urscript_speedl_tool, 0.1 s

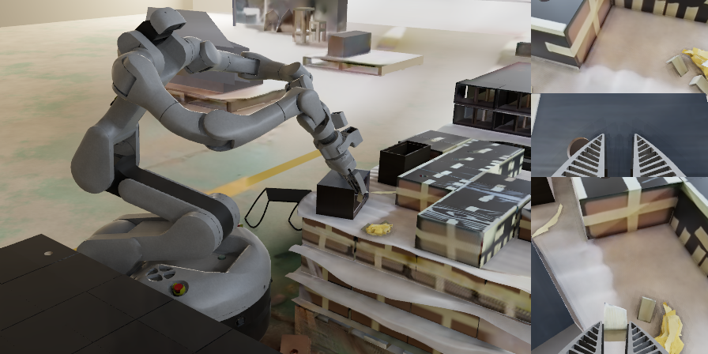R 306 729 1885, 49 82 31, 53 0 -85, 21. L 277 733 2056, 47 86 -20, -39 0 -92, 25. Camera 861, 0 34 94, 100 0 0

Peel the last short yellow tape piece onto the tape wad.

speedl(in_tool([-0.075, 0.056, 0.044, -0.06, 0.03, 0.01]), a=5) # right
rq_move(239) # right
speedl(in_tool([0.000, 0.000, 0.000, 0.00, 0.00, 0.00]), a=5) # left
rq_move(199) # left
